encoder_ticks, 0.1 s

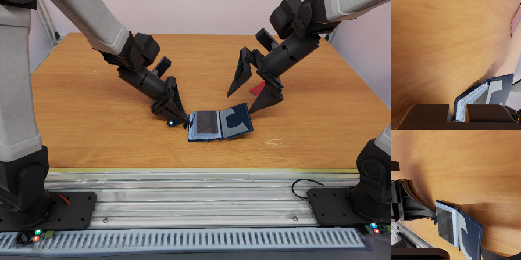R joints 19 93 54 -31 -35 30, 241 -102 76, 8 62 -78, -7 -77 -63, 74. L joints -26 114 55 -9 46 -35, 242 35 13, -8 -76 -65, 4 -65 76, 0. Camera -196 31 425, 70 -3 -71, -3 -100 2
2262,3112,2660,1696,1655,2392,74,1756,3345,2674,1940,2571,1647,0

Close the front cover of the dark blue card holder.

2309,3125,2670,1740,1607,2452,74,1743,3355,2681,1956,2553,1636,0
